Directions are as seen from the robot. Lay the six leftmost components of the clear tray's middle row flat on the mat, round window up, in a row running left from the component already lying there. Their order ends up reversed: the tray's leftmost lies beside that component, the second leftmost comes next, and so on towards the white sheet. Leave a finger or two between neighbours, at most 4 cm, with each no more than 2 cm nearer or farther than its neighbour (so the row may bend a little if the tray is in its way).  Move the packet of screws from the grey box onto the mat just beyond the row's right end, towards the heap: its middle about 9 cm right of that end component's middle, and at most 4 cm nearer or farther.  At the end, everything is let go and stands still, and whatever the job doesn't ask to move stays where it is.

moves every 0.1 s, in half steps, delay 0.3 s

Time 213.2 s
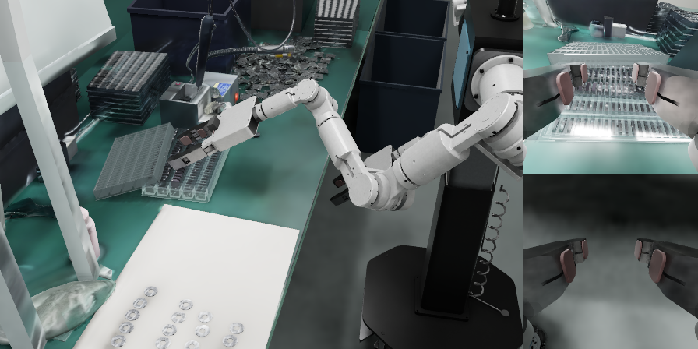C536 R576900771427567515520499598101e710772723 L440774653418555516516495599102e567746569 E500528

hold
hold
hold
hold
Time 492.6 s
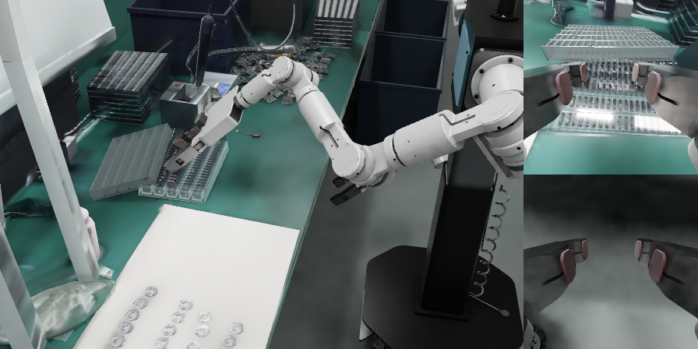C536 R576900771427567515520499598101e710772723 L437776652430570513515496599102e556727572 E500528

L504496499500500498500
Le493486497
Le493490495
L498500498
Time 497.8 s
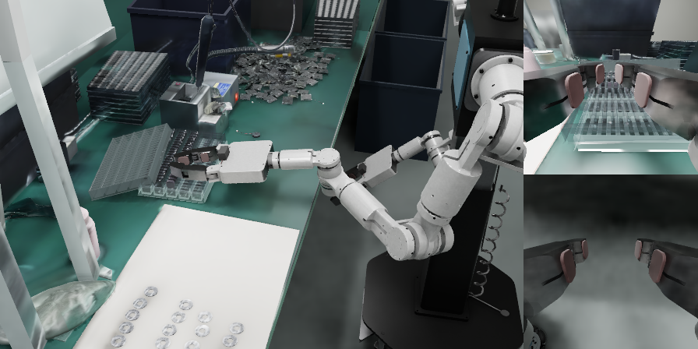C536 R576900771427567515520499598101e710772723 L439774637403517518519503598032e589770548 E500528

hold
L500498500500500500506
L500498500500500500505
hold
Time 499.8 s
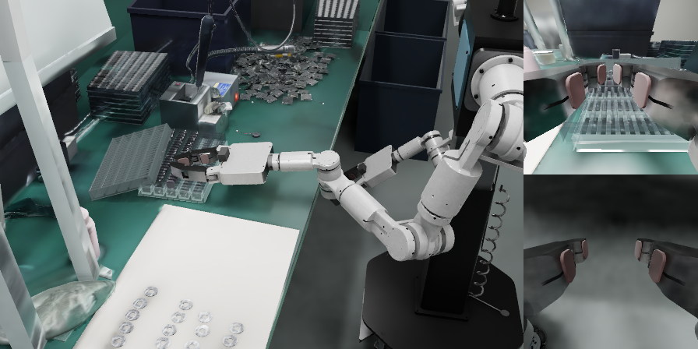C536 R576900771427567515520499598101e710772723 L439775637403517518519503598031e589770547 E500528

hold
hold
L500500500500500500505
hold
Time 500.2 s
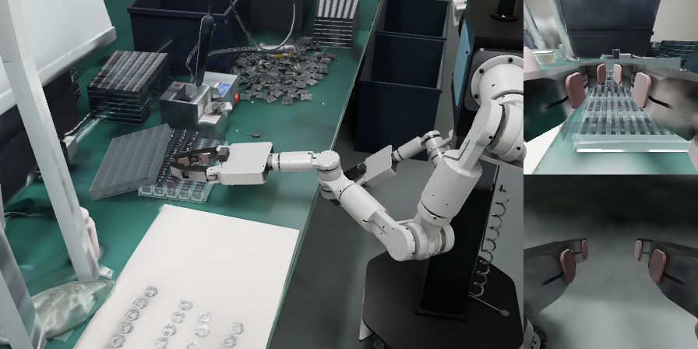C536 R576900771427567515520499598101e710772723 L439775637403517518519503598025e589770547 E500528

hold
hold
hold
L500500500500500500506
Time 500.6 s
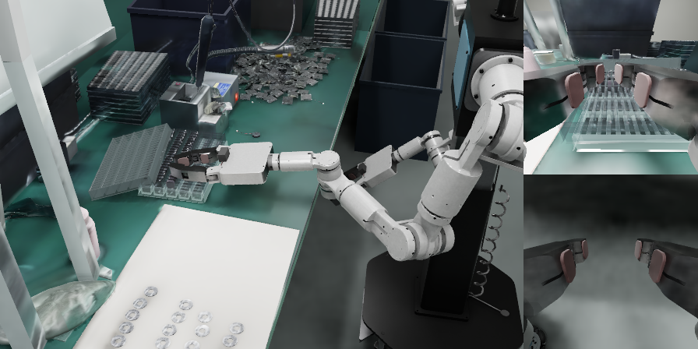C536 R576900771427567515520499598101e710772723 L439775637403517518519503598026e589770547 E500528

hold
hold
hold
hold
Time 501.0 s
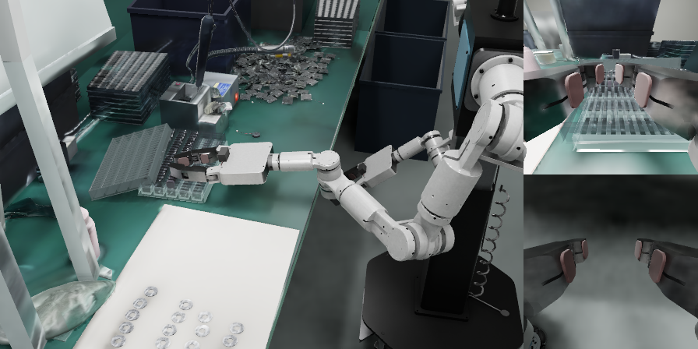C536 R576900771427567515520499598101e710772723 L439775637403517518519503598032e589770547 E500528

L500498500500500500505
L500500500500500500505
hold
hold
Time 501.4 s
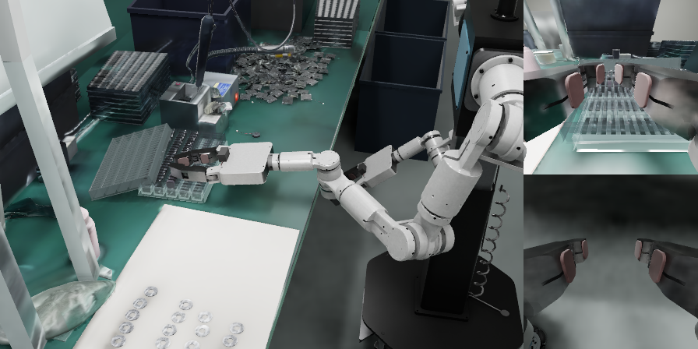C536 R576900771427567515520499598101e710772723 L439775637403517518519503598032e589770547 E500528

hold
L500498500500500500506
hold
hold
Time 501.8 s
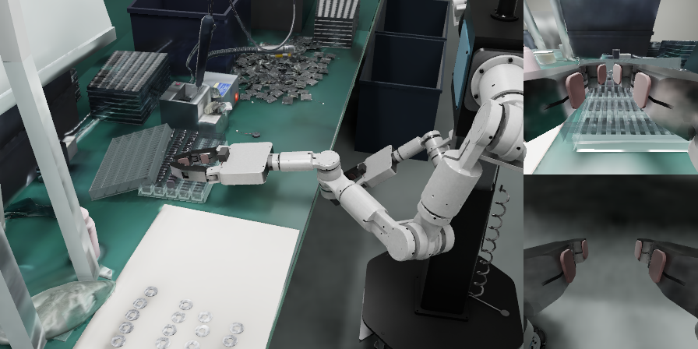C536 R576900771427567515520499598101e710772723 L439775637403517518519503598032e589770547 E500528

hold
hold
L500500500500500500505
hold
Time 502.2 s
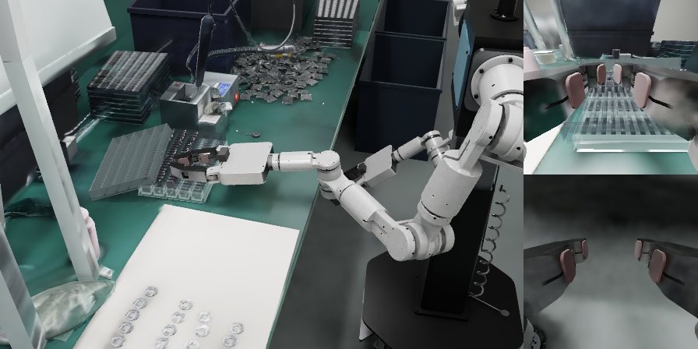C536 R576900771427567515520499598101e710772723 L439775637403517518519503598026e589770547 E500528

hold
hold
hold
L500500500500500500506
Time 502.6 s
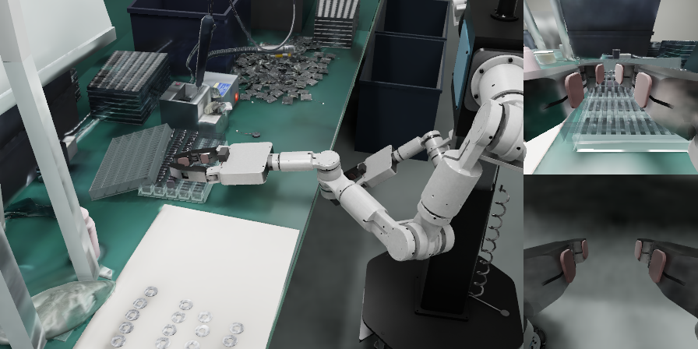C536 R576900771427567515520499598101e710772723 L439775637403517518519503598028e589770547 E500528

hold
hold
hold
hold
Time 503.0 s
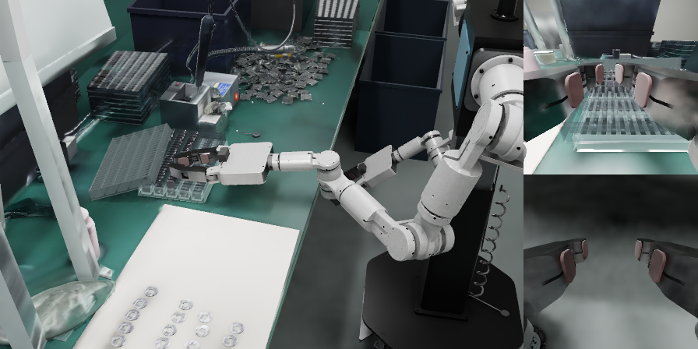C536 R576900771427567515520499598101e710772723 L439775637403517518519503598032e589770547 E500528

L500500500500500500505
hold
hold
hold
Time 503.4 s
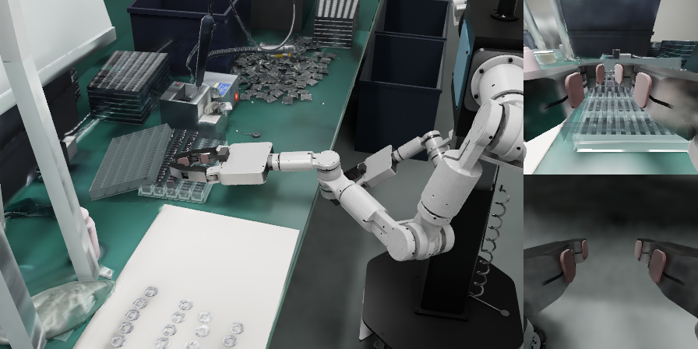C536 R576900771427567515520499598101e710772723 L439775637403517518519503598032e589770547 E500528

hold
L500500500500500500506
L500498500500500500505
hold
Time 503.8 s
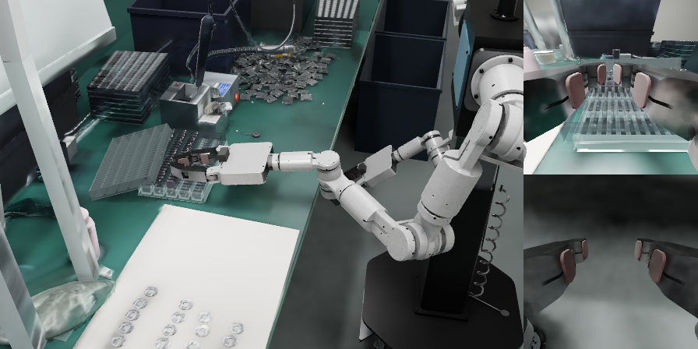C536 R576900771427567515520499598101e710772723 L439775637403517518519503598031e589770547 E500528

hold
hold
L500500500500500500505
L500500500500500500505
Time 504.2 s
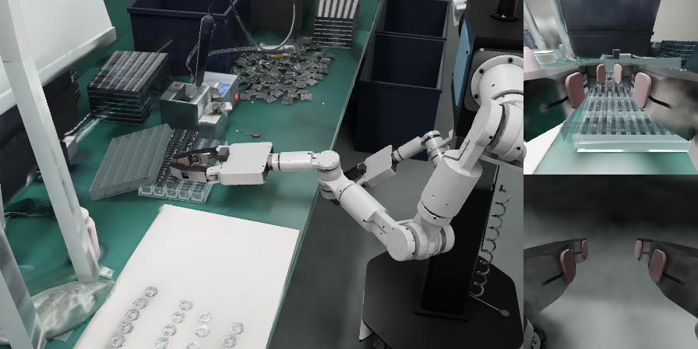C536 R576900771427567515520499598101e710772723 L439775637403517518519503598025e589770547 E500528

hold
hold
hold
L500500500500500500505
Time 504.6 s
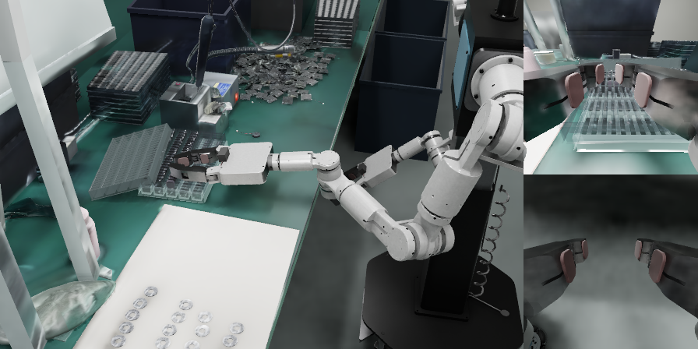C536 R576900771427567515520499598101e710772723 L439775637403517518519503598029e589770547 E500528

L500500500500500500505
hold
hold
hold
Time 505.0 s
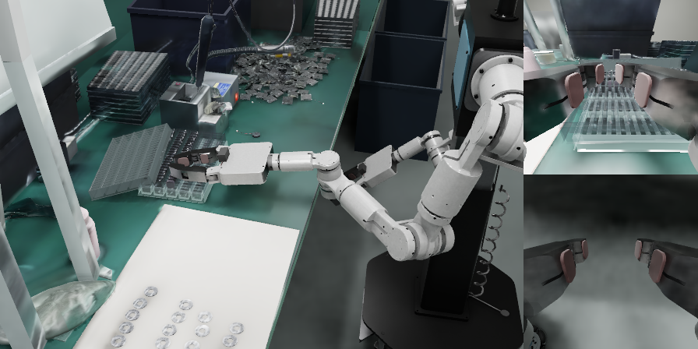C536 R576900771427567515520499598101e710772723 L439775637403517518519503598032e589770547 E500528

L500500500500500500506
hold
hold
hold
